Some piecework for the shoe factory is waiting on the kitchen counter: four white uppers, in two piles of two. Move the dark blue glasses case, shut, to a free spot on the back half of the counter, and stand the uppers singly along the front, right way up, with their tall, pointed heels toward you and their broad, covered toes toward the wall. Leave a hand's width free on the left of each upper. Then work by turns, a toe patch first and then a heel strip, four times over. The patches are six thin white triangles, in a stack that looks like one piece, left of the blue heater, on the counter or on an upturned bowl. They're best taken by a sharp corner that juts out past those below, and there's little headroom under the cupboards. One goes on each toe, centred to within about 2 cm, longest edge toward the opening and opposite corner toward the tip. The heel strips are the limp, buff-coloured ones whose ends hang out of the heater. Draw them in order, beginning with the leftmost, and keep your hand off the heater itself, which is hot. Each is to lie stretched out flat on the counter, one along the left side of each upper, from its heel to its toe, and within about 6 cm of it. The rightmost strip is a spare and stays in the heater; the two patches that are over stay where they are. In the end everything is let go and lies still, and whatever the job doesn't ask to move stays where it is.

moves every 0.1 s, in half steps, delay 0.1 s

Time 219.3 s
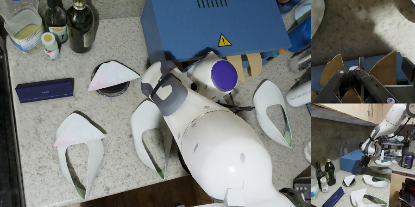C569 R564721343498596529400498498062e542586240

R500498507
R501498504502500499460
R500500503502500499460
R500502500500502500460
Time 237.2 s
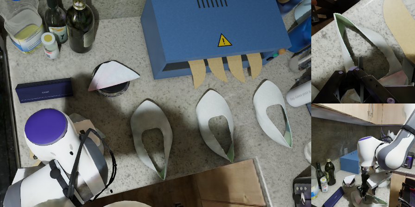C569 R485714277505599491408508538064e534571211

R551506589507542485500
R552508590507542485500
R554508592505542487500
R554508592505540487500
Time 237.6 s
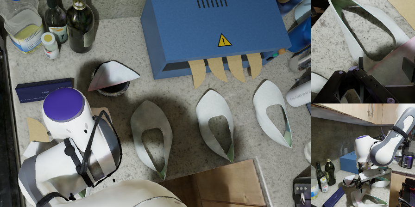C569 R492714288505600492417509556064e534573215

R555506594505540487500
R554506592507542485500
R554506592507542485500
R554508592507542485500
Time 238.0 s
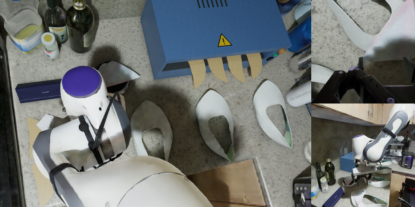C569 R499714300506600494430509571064e533575220

R554508592505542487500
R555508591505542487500
R554508592506542488500
R552508590506542488500
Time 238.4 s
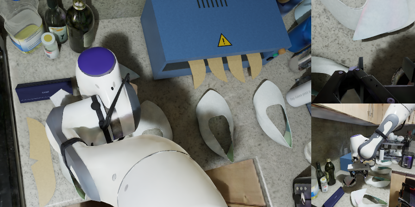C569 R507714312508600496445508583064e532578225

R550508590505542489500
R550508590505544489500
R548510591506544491500
R548514591506544491500
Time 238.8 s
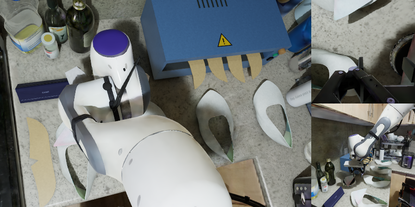C569 R515714324510599497463506593064e531582231

R547518589506544491500
R545522591504544492500
R531518567503532493500
R528522563503530493500
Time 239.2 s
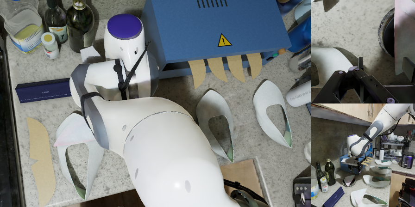C569 R522716336510599499481504598064e530587236

R526522557503528493500
R525520556503528493500
R520516542503520493500
R518514539503518493500
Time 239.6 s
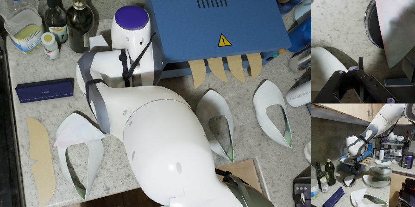C569 R525719342511599499491502600064e529591241

R514514534501518494500
R513512532501518494500
R514512530501516494500
R514512527501514494500
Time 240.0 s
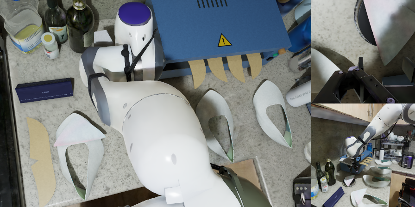C569 R527720346511599500497501600064e528594243

R513512525501514494500
R513510525501514494500
R512510523501512494500
R508506519498510494500
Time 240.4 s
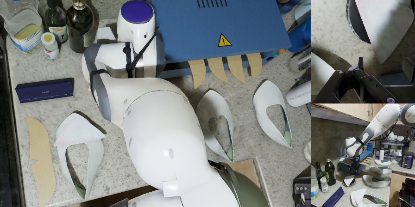C569 R528721348512599500501500600064e528596245

R507506513498508494500
R504504509499508496500
R503502508499506496500
R503502508499506496500
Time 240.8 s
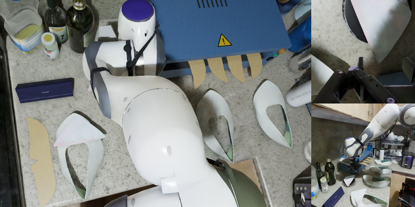C569 R529722349512599500502500600064e528597246

R503502508499506496500
R502502506499504496500
R502502503
hold
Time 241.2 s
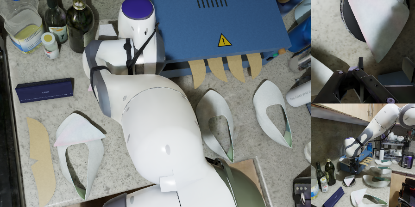C569 R529722350513599499504500600064e528598246

hold
hold
hold
hold
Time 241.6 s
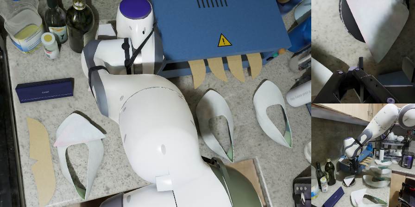C569 R529722350513599499505500600064e527599247

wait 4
R504520499
R506542501
R508558501
R510568503
R507560510
